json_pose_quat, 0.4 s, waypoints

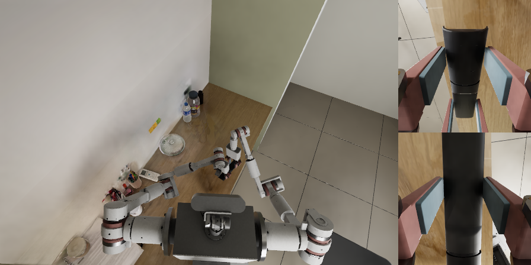R 469 -139 89, -9 -10 -99, -56 -82 14, 40. L 381 -73 121, 1 -16 -99, 56 82 -13, 40. Camera -126 40 1366, 55 3 -84, 5 -100 -1
{"right": {"position": [0.469, -0.139, 0.089], "rotation": [0.062, 0.953, -0.297, -0.030], "gripper": 0.040}, "left": {"position": [0.381, -0.073, 0.121], "rotation": [0.027, 0.289, 0.954, -0.078], "gripper": 0.040}}

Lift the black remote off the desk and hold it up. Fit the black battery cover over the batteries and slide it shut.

{"right": {"position": [0.469, -0.137, 0.089], "rotation": [0.060, 0.953, -0.297, -0.031], "gripper": 0.000}, "left": {"position": [0.384, -0.075, 0.121], "rotation": [0.027, 0.291, 0.954, -0.074], "gripper": 0.000}}
